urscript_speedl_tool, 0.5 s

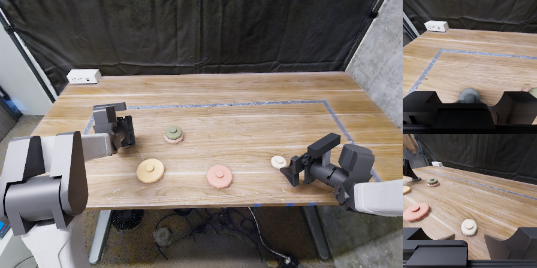R 287 583 397, -46 38 80, 86 -3 51, 74. L -290 597 527, -13 57 81, 99 0 16, 47. Camera 626, -1 73 68, 100 1 0

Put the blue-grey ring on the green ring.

speedl(in_tool([0.000, 0.000, 0.000, 0.00, 0.00, 0.00]), a=5) # right
rq_move(0) # right
speedl(in_tool([-0.002, -0.001, 0.002, 0.00, 0.00, 0.00]), a=5) # left
rq_move(91) # left
